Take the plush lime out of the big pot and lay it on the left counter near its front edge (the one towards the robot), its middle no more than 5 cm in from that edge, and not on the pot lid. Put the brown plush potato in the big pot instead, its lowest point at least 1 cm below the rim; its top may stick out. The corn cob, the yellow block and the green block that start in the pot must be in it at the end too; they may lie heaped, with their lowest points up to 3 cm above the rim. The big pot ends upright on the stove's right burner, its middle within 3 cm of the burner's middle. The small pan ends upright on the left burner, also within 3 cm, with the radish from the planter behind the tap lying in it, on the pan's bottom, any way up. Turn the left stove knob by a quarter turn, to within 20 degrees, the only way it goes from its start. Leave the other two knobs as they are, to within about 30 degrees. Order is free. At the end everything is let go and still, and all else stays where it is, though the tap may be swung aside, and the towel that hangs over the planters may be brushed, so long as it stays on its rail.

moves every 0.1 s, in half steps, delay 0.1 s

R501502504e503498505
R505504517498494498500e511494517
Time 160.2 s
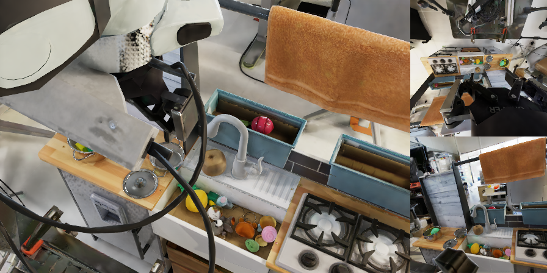C551 R480594331495597525411484543089e401524230

R511510537495486495500e522486533
R517516559493480493500e534480556
R519526575492476490500e541478572
R517534589492470488500e544482583
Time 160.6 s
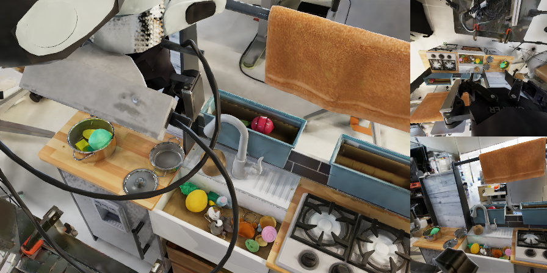C551 R482597340496598521406489532089e405522237

R511544606491464486500e548486597
R506554620489460485500e551492612
R496570632488454487500e550502625
R484584640490450490500e547514632
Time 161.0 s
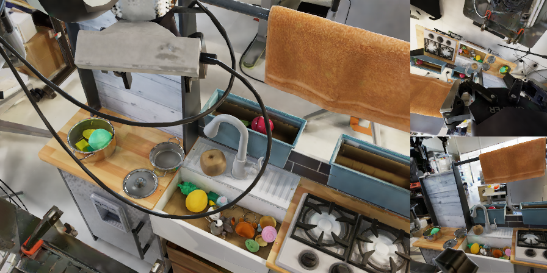C551 R483610366502599512400502499089e416521261

R469598643490448490500e540526637
R453612641491448492500e531540637
R437626638491446492500e521552637
R425636630493444494500e512566633
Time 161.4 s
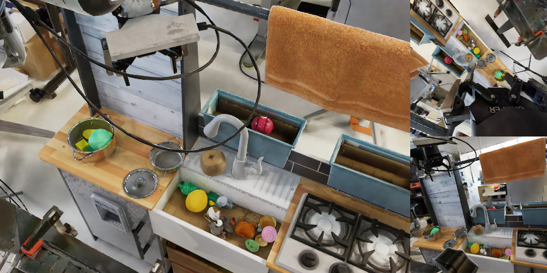C551 R472635396504600506409506459089e423528289

R415644617493446496500e507576626
R408646602494448499500e499582614
R399646586494450499500e489586602
R396642569496454501500e484588587
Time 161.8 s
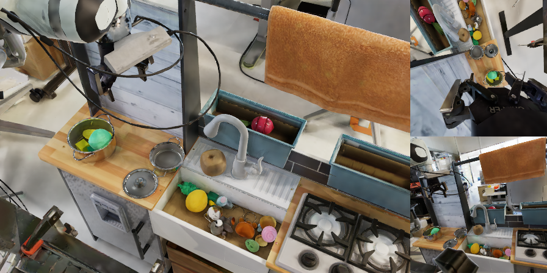C551 R454663415504600503430505429089e423542311

R402632551497460504500e483586572
R410620539497464504500e484578558
R421602527497470504500e485570546
R435582517500476502500e485558534
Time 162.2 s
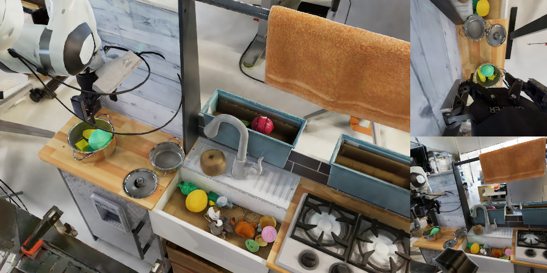C551 R431694425501600500456500410089e419560327

R455558511500482502500e487540522
R476532505500490502500e494522511
R493508505e499508504
R500496502
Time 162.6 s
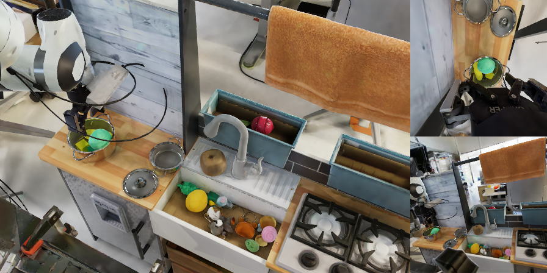C551 R425703426500600500464500407089e417568331

R498496500
hold
hold
hold
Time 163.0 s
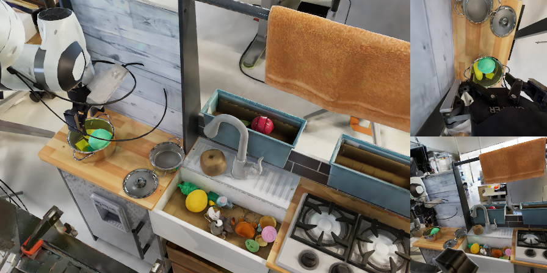C551 R424702426500600500464500407089e417568331

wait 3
R498520500500502500482
R498538502500506500482
R497556504502506498485
R496558507
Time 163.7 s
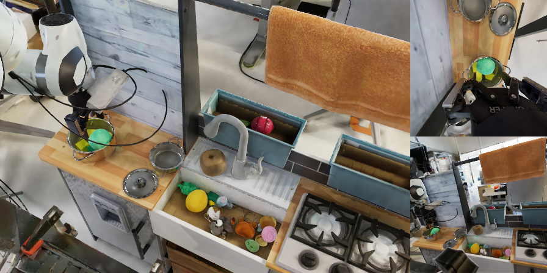C551 R424709425500600500461499408070e417571332

R499548504
R503540507
R505532505
R501530504
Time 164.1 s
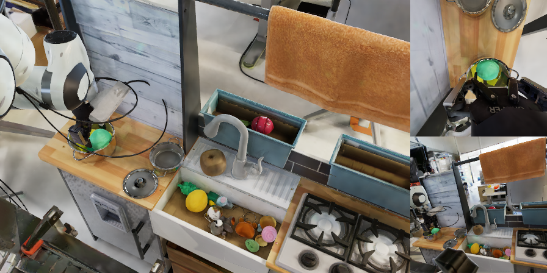C551 R423718425500600500461500408070e416578335

R501522504500502500460
R501518504500502500460
R501508504500500500460
R502504502500500500460
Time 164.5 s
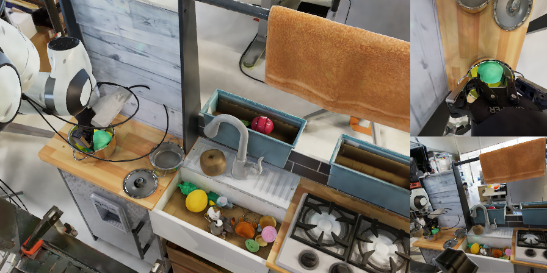C551 R423721426500600500460500408056e417581335

R500492502500500500460
R500482502500500500460
R500458500500500500460
R500440498
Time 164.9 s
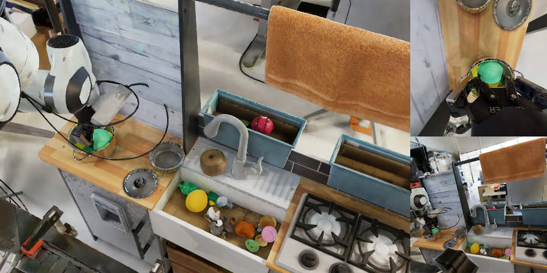C551 R423718426500600500461500408055e417579335

R501438496
R500450498
R500480498
hold
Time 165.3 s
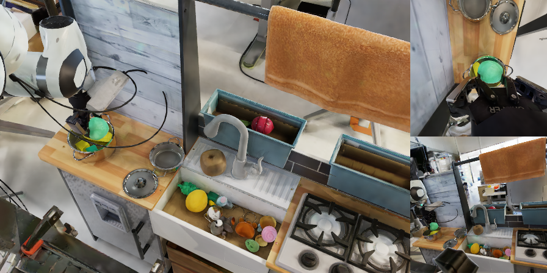C551 R424706426500600500461500408055e416571332

R500504500
R500502502
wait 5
R507500487500510500490
R512498472500520500490
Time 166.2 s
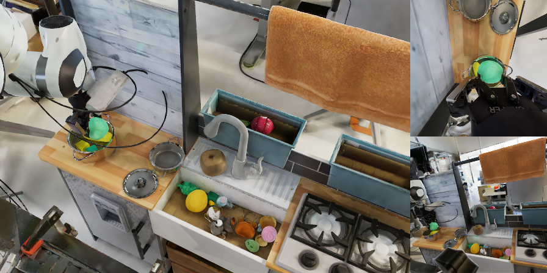C551 R424707425499600500458500409055e416569331

R520496451500528498490
R522492441500534498490
R523494439500536498490
R522496441500536500490
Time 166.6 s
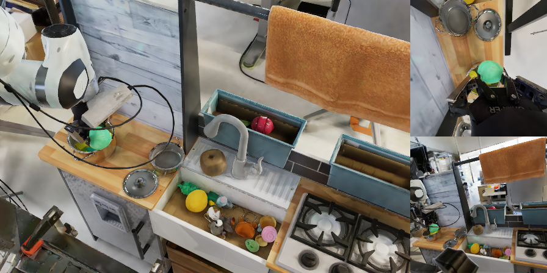C551 R428706416500600500440500420055e416564329

R522506443500536500490
R522516443500536500490
R513540464500522498490
R505552485500508498490
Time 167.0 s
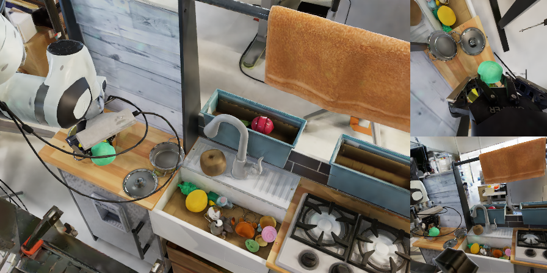C551 R433710404500600500421500439055e417561327

R500542500
R504532503
R504524503
R502530500
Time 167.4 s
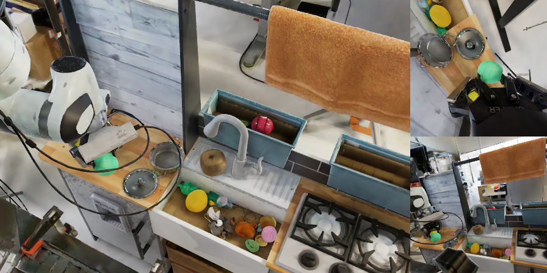C551 R433718403500600500420500440055e416566330

R500528502
R500516502
R500510502500500500525
R500514502500500500525
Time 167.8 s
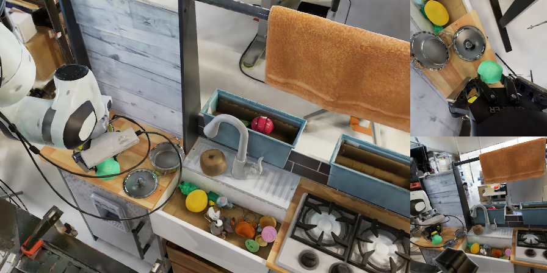C551 R433722403500600500420500440055e417569332

R500516502500500500525
R502516502500500500518
R502512502500500500508
R500506502
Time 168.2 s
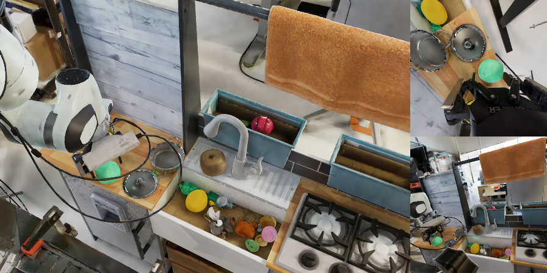C551 R433725403501600500420500440080e417572332

hold
hold
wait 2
R502482500
R500466500
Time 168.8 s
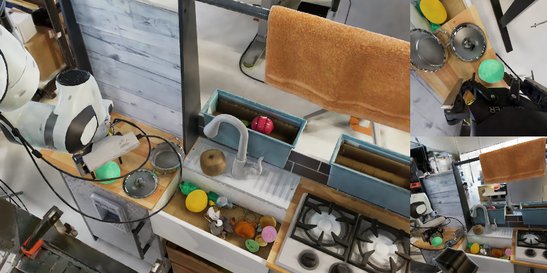C551 R433726404501600500420500440080e417571332

R501434496
R501414494
R520422490504510501500
R535440487508520502500
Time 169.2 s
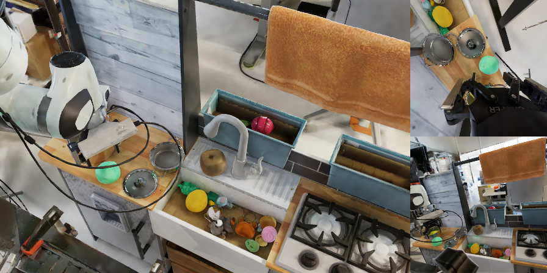C551 R433709404500600501418501443080e417561328

R555478483512528500509
R554492485516530499509
R552500484516530499507
R552500484516532501500
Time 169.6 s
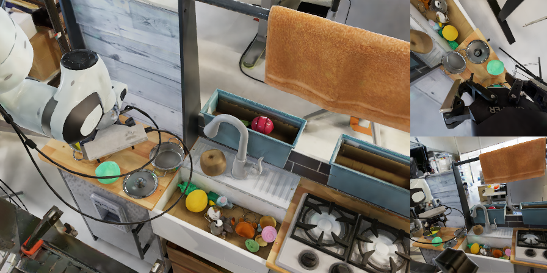C551 R444706402501599511408505460089e421556324

R554496486516532503500
R553498488516530501500
R552498486516530501500
R551500488516530501500
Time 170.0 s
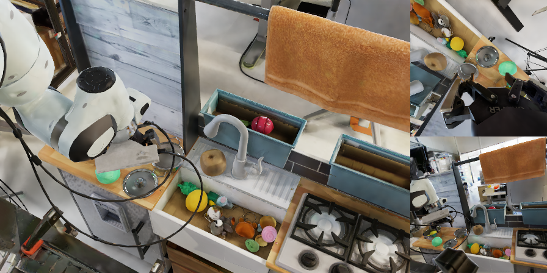C551 R456706399504598522402508484089e428556322

R554500486516530501500
R556502487516532501500
R553500488516532501500
R553500490516530501500
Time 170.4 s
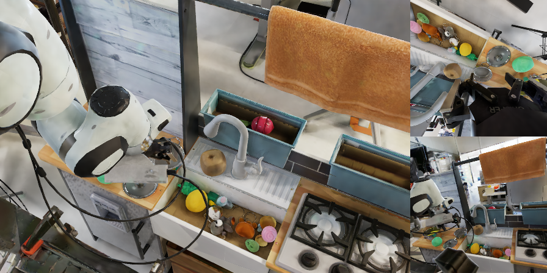C551 R469705396510595531401507509089e438557319

R559502492516530501500
R560504494516530501500
R563508501516528501500
R562508508514526501500
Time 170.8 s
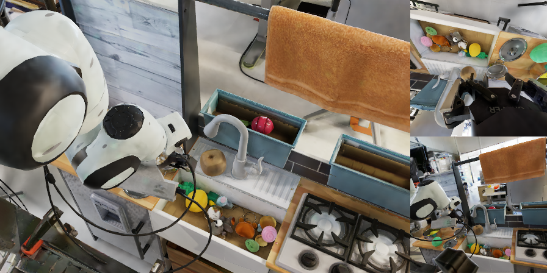C551 R482705394517591539406504533089e448561316

R560510514512520500500
R554512517508514500500
R534508515506508501500
R526508513502506500500
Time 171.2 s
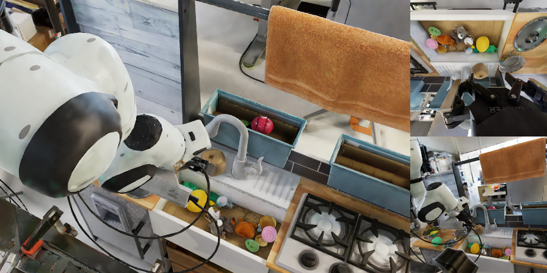C551 R494707396523588543411501546089e455567315

R522508515
R525510517502504500500
R522512513
R515508507
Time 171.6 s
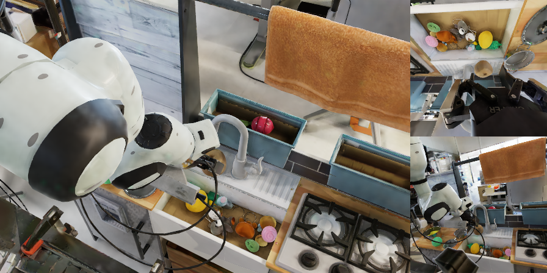C551 R499709399524587543413500549089e456570316

R511504508
R510504510
R513508509
R513510509
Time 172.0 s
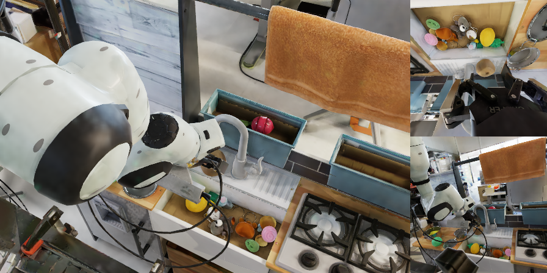C551 R502709400524587543413500549089e457572316

R511508508
R507504506
R502502502
hold
